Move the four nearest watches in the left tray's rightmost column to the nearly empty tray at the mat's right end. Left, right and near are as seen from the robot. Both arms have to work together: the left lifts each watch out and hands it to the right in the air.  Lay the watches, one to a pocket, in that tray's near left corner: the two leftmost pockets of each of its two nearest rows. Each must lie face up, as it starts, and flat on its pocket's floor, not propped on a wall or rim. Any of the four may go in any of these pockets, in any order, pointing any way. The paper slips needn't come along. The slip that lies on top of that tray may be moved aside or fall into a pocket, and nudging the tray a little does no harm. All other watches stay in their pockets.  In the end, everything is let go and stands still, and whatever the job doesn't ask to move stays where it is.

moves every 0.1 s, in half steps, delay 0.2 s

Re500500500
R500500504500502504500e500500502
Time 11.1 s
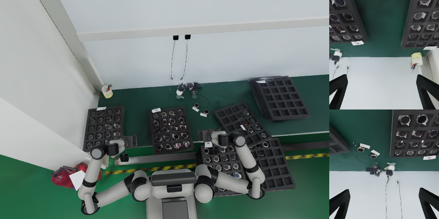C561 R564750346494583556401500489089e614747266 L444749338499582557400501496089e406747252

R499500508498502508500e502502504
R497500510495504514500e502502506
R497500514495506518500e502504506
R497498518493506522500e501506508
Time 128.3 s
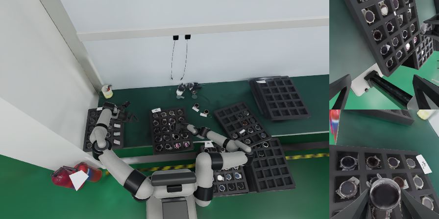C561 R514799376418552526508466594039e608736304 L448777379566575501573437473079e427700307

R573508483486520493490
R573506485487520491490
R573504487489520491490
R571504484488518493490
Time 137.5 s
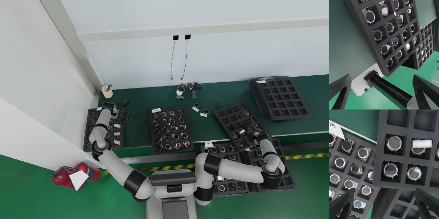C561 R640794347488596525588498548080e608694273 L447777379566575502573437474080e427700306

hold
hold
hold
hold
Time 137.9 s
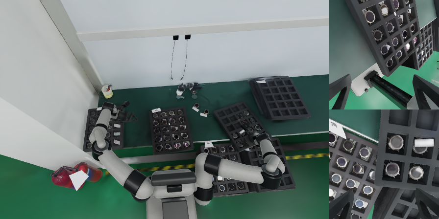C561 R639794347487596525588499548080e608694273 L447777379566575502573437474080e427700306

hold
hold
hold
hold
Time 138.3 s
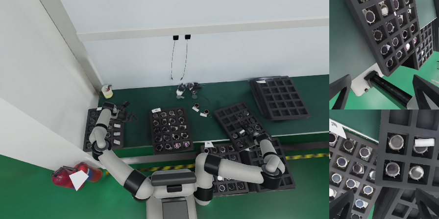C561 R639794347487596525588499548080e608694273 L447777379566575502573437474080e427700306

hold
hold
hold
hold
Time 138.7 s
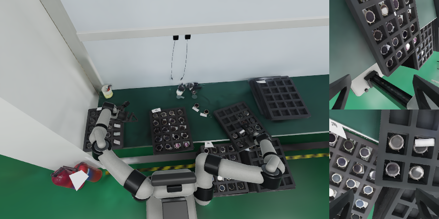C561 R639795347487596525588499548080e608694273 L447777379566575502573437474080e427700306

done
